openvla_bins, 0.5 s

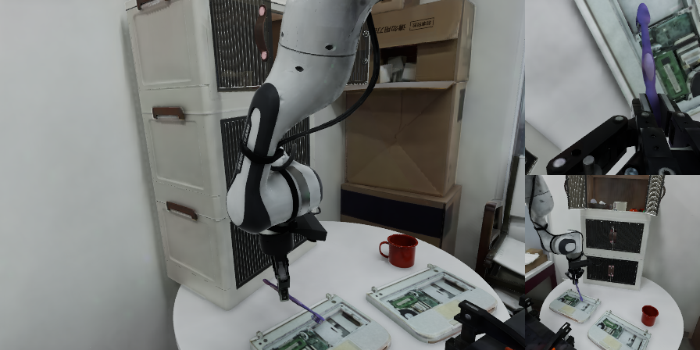R 47 275 733, 12 96 25, 10 24 -97, 13. Camera 580, -6 -96 -26

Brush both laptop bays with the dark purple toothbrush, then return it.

137 131 134 128 133 146 1
